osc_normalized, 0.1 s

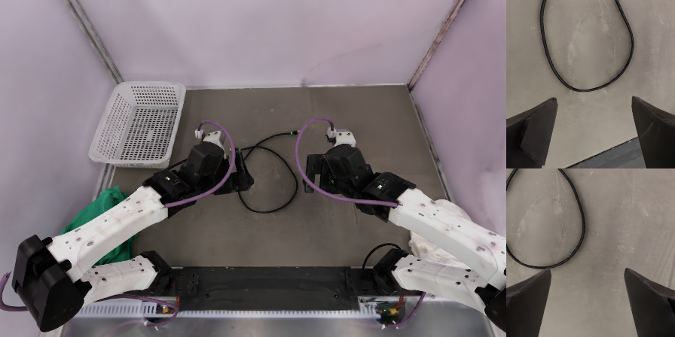R 250 -140 154, 70 21 -68, 12 -98 -18, 78. L 242 89 162, 60 -40 -69, -10 -90 43, 78. Camera -112 20 855, 49 3 -87, 0 -100 -3

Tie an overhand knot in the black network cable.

[0.064, 0.046, -0.033, -0.020, -0.004, 0.073, -0.65, 0.001, -0.003, -0.029, 0.049, -0.018, 0.033, -0.65]
